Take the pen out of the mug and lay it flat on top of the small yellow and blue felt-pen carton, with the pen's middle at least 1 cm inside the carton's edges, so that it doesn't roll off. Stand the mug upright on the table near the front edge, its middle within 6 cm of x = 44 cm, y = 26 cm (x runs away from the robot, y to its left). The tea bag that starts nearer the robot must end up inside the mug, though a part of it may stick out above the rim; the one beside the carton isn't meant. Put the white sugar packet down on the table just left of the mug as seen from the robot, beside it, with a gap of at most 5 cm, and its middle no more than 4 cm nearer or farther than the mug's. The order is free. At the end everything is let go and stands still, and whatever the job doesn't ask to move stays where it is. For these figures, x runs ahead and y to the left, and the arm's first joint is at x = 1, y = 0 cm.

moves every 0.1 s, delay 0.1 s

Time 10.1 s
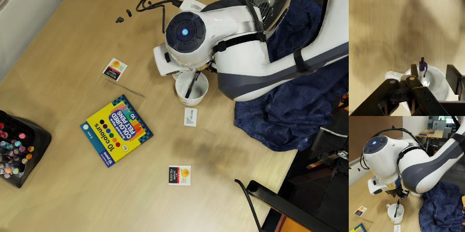C574 R516710344516594529586501450043e608586315

R491526508
R491522508
R492519508
R492516507
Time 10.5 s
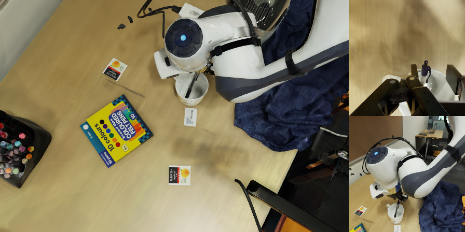C574 R516717346516594528587500450043e605590316

R492516507
R492515507
R493515507
R493516507
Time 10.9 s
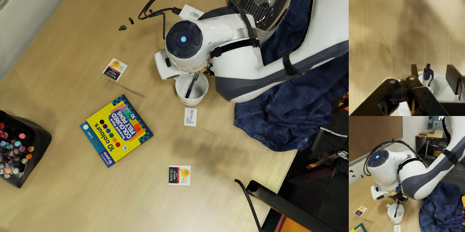C574 R516720346516595528587500450043e605591317

R493513506
R492510505
R492508504
R491506504
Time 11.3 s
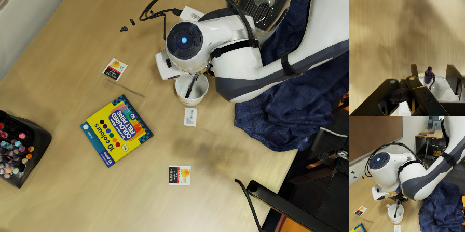C574 R517722347516595528587500450043e604593317

R492506504
R492506504
R494506503
R496505502
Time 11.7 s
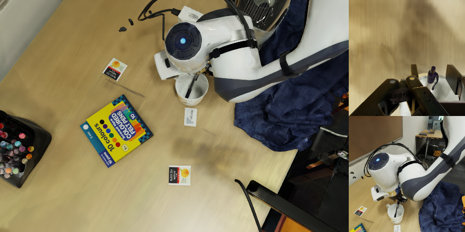C574 R515722348516594529587501451043e604593317

R498503502
hold
hold
R501498500
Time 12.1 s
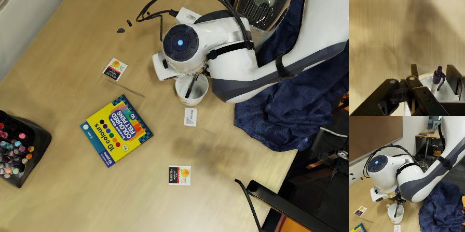C574 R514724348515594529587501451043e603595317

R502498499
R502498499
R502498499
R502498499
R503498500
R503498500
R503498500
R506498498
R508497496
R508497496
R508497496
R507497497500500499460
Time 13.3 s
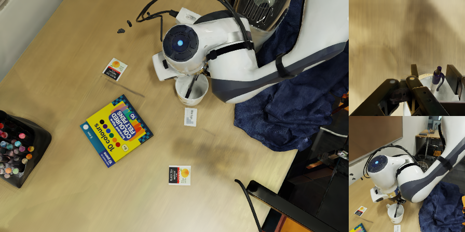C574 R515724348516594529587501451043e603595317

R506496497500500499460
R505496498500500499461
R504496498500500500470
R504497497500500500479
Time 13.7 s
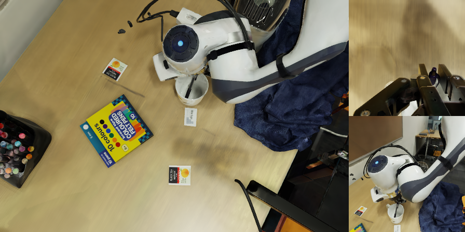C574 R515723348516594530587500451015e603595317

R503498498500500500486
R502499498500500500486
R501500499500500500486
hold
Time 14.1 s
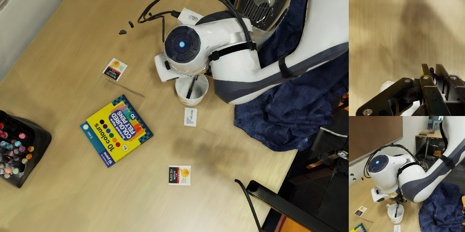C574 R516723347517594530587500451015e603594317

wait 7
R499489501
R499477502
R500454503
R503434503
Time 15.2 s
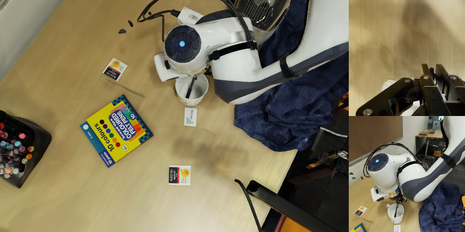C574 R516720347516594530587501451015e604592316

R501426498498504502490
R500426491497507504490
R495450483496512507490
R491474477495517509490
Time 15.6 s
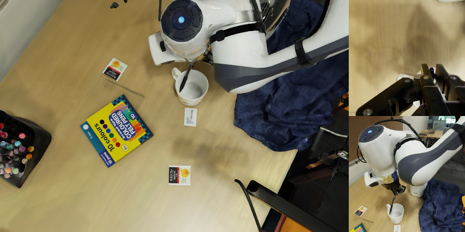C574 R512700347513594530584506446015e609584314

R488498474495521511490
R484513473495523512490
R479519473495524514490
R476521473495524515490
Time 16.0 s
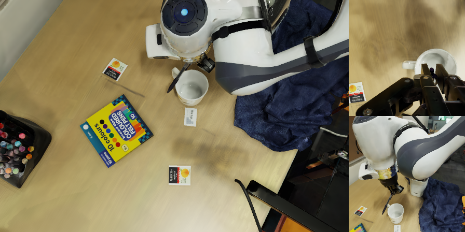C574 R509696341509596526571513430015e611580312

R474521475495524515490
R474521477496524515490
R474520478496524515490
R473520478496524515490
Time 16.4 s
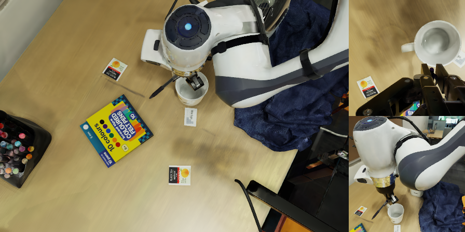C574 R502700333500597522550519415015e609582311

R474519478496525515490
R474519479496525515490
R474519479496524515490
R474519480496524515490
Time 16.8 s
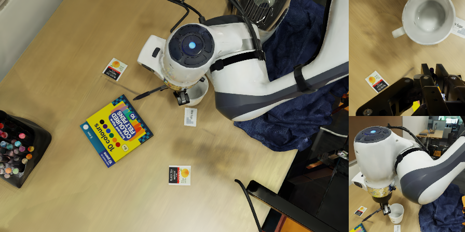C574 R495705325490597521521522405015e606584308

R474519480497524515490
R475519481497524515490
R474519481498524515490
R474519482498523515490
